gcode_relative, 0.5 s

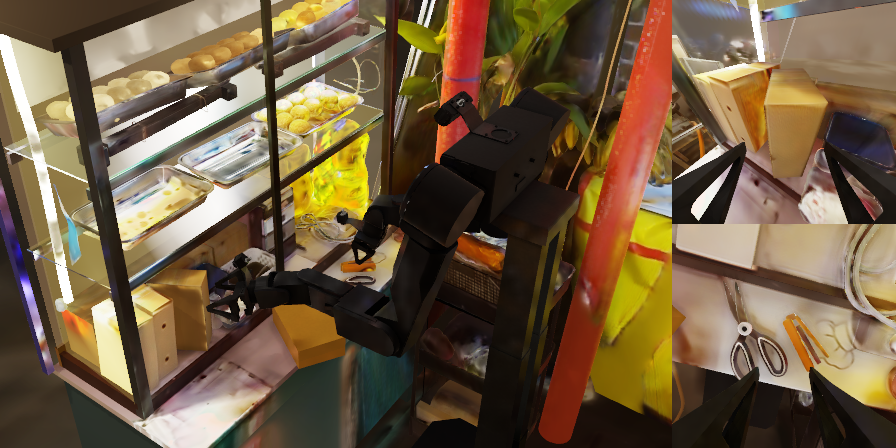R 435 -197 41, 27 7 -96, 24 -97 0, 58. L 542 270 152, 83 51 -22, 51 -86 -4, 90. Camera -543 1277 1355, 49 -67 -56, -81 -59 0

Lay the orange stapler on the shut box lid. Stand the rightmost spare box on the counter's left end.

T1 G91 G1 X-0.6 Y-0.1 Z1.0 A0.2 B0.2 C0.0 S59.2
T2 G91 G1 X0.5 Y-3.6 Z-0.7 A-0.2 B0.0 C-0.1 S90.8
